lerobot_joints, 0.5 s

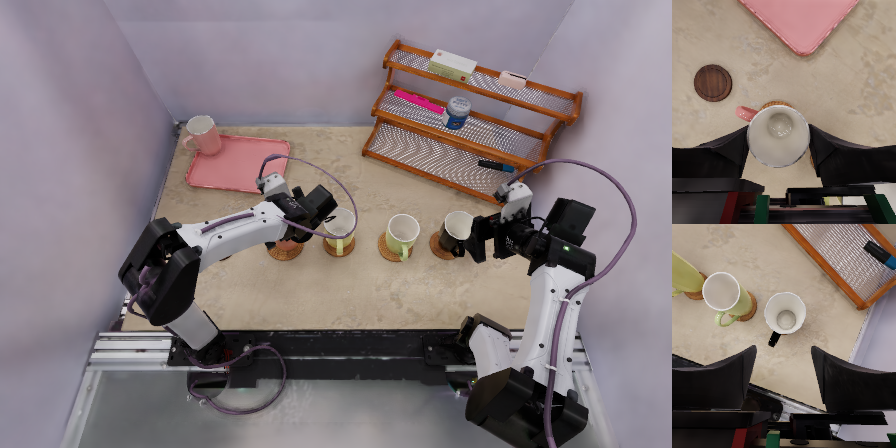R joints -30 50 46 -49 -36 -37, 226 -336 177, 71 26 -66, 34 -94 -1, 85. L joints -45 96 65 -48 -47 -75, 299 148 100, 61 43 -67, 57 -82 0, 81. Camera -109 11 851, 48 -1 -88, 0 -100 0
{"right_j1.pos": -29.6, "right_j2.pos": 49.5, "right_j3.pos": 45.8, "right_j4.pos": -48.9, "right_j5.pos": -36.1, "right_j6.pos": -36.9, "right_grip.pos": 99, "left_j1.pos": -45.3, "left_j2.pos": 96.3, "left_j3.pos": 65.2, "left_j4.pos": -48.0, "left_j5.pos": -47.5, "left_j6.pos": -75.3, "left_grip.pos": 95}

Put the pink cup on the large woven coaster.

{"right_j1.pos": -29.6, "right_j2.pos": 49.5, "right_j3.pos": 45.8, "right_j4.pos": -48.9, "right_j5.pos": -36.1, "right_j6.pos": -36.9, "right_grip.pos": 100, "left_j1.pos": -46.1, "left_j2.pos": 96.1, "left_j3.pos": 65.9, "left_j4.pos": -49.5, "left_j5.pos": -47.1, "left_j6.pos": -75.9, "left_grip.pos": 100}
